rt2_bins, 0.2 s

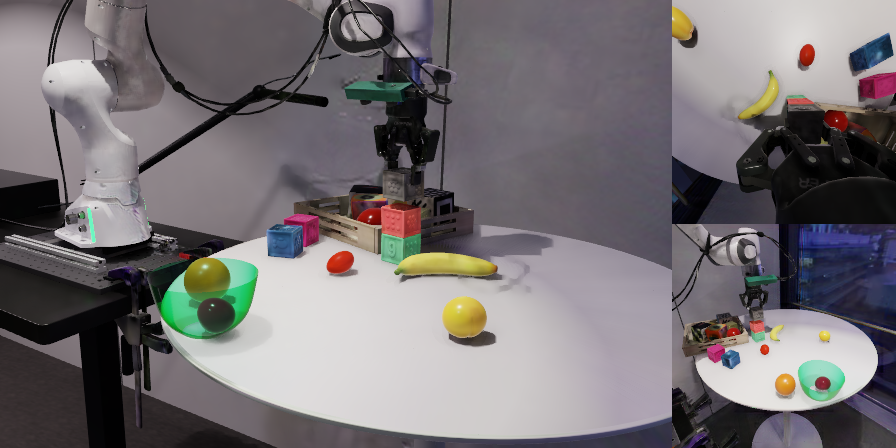R 627 165 161, 0 -1 -100, -97 25 0, 55. Camera 1177 -891 375, -54 81 -25, 83 55 0

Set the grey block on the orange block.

0 129 128 122 128 129 130 214
